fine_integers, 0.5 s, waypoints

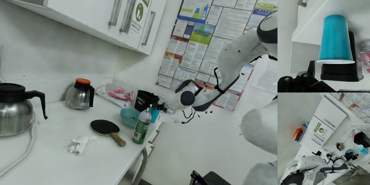R 587 -234 130, 69 -49 -53, 58 81 0, 88. Camera 48 544 411, 69 -69 -22, -63 -72 29
58656,-23433,13033,6565,20490,-3614,8793

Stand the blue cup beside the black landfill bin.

58735,-23447,13120,6498,20492,-3622,8786
